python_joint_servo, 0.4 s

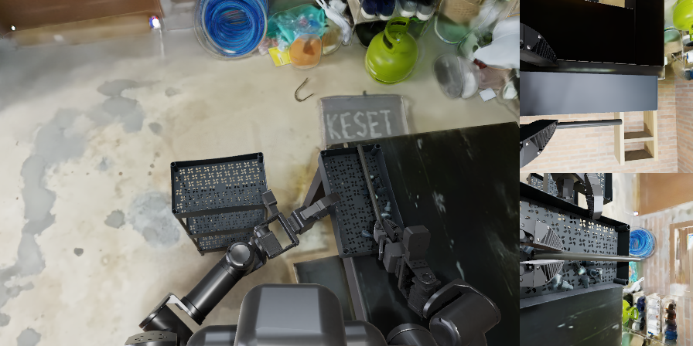R joints 40 -30 -36 -159 -69 60 -22, 339 -288 843, 81 11 -58, 11 -99 -4, 13. L joints -17 12 -46 -87 105 18 0, 440 -188 771, 48 -88 -4, 1 -4 100, 70. Camera 51 35 1885, 40 0 -92, -3 -100 -1
right.servo_j([0.697, -0.519, -0.626, -2.771, -1.197, 1.051, -0.386])
right.gripper.move(0.013)
left.servo_j([-0.297, 0.211, -0.807, -1.516, 1.830, 0.309, -0.007])
left.gripper.move(0.070)

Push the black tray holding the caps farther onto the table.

right.servo_j([0.699, -0.522, -0.625, -2.770, -1.199, 1.048, -0.388])
right.gripper.move(0.000)
left.servo_j([-0.275, 0.258, -0.799, -1.563, 1.847, 0.313, -0.007])
